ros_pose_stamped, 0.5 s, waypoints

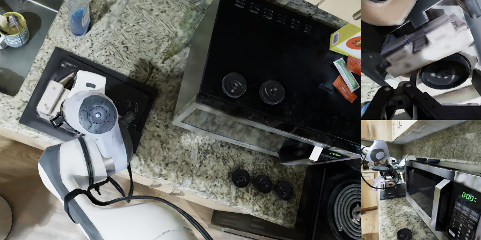R 689 271 87, 29 19 -94, -56 83 -1, 74. Camera 452 208 1006, 21 -25 -95, -5 -97 24
pose: {position: {x: 0.6892, y: 0.2712, z: 0.0874}, orientation: {x: -0.290, y: 0.941, z: 0.048, w: 0.167}}
gripper: {position: 0.0743}

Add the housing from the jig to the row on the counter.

pose: {position: {x: 0.6897, y: 0.2716, z: 0.0880}, orientation: {x: -0.287, y: 0.942, z: 0.048, w: 0.166}}
gripper: {position: 0.0742}
